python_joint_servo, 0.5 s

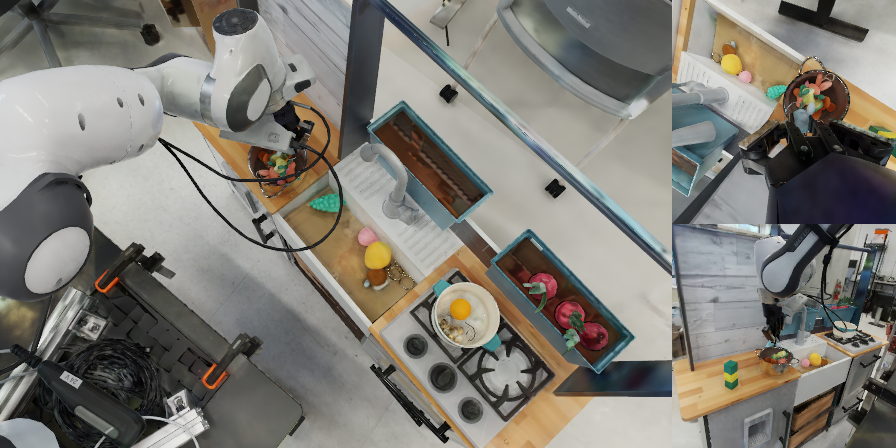R joints 16 63 -7 -76 -9 137 -4, 709 98 103, 3 -21 -98, -39 90 -21, 25. Camera 422 -280 1064, 22 19 -96, 66 -75 0
arm.servo_j([0.274, 1.094, -0.125, -1.325, -0.158, 2.394, -0.067])
arm.gripper.move(0.025)

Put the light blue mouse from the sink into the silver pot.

arm.servo_j([0.287, 1.098, -0.139, -1.312, -0.170, 2.374, -0.045])
arm.gripper.move(0.000)
